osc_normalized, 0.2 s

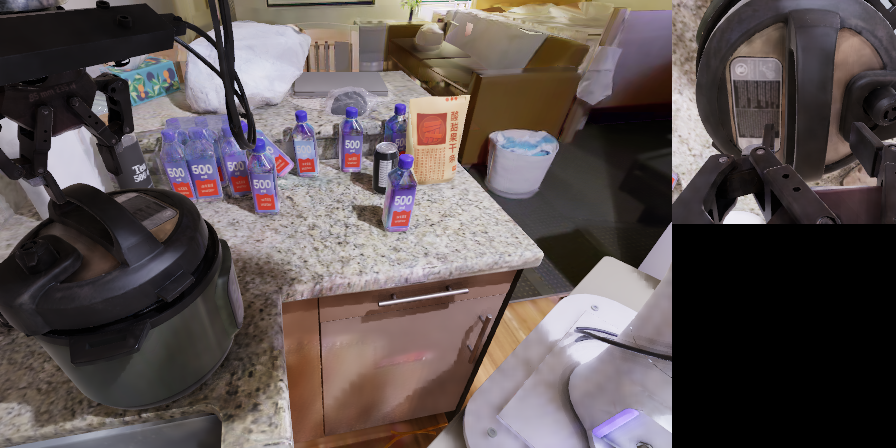R 503 440 316, 10 3 -99, -31 95 0, 60. Camera 68 444 522, 61 -50 -62, -63 -78 0

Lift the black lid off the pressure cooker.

[0.006, 0.001, -0.043, 0.000, 0.000, 0.000, -0.37]
